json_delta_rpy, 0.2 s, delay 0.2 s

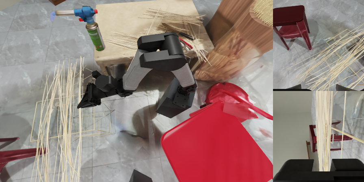R 442 14 75, 80 54 -25, -23 -11 -97, 3. L 339 299 240, 76 -1 -65, -3 -100 -1, 74. Camera 141 29 608, 15 -35 -93, -91 -41 0

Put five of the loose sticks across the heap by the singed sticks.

{"right": {"position": {"x": 0.9, "y": 0.0, "z": 2.1}, "rotation": {"roll": -0.1, "pitch": -0.2, "yaw": -0.3}, "grip": 0.00}}
